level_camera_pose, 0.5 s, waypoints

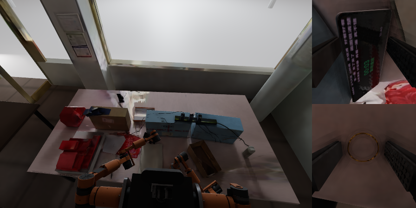R 152 1412 377, -1 100 0, 98 1 19, 59. L -41 1389 713, -2 96 29, -50 24 -83, 63. Camera 1419, 0 75 66, 100 1 0
R538853344499600500598501519059 L490847428498596529450524417063

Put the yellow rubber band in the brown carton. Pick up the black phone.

R539851344500600500598500520030 L490844427498596529450524417030
